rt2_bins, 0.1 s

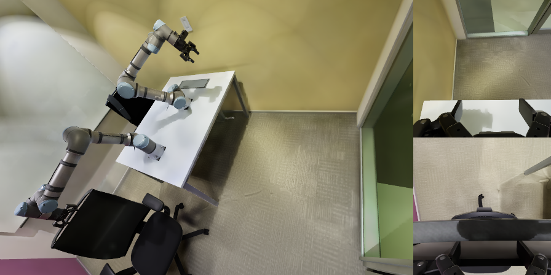R -194 -947 198, 0 1 -100, 5 100 1, 87. L 373 344 425, 49 2 -87, 1 -100 -1, 87. Camera 1159 -544 970, -56 37 -74, 82 38 -42

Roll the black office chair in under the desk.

0 133 128 128 128 128 128 0 128 128 128 128 128 128 0
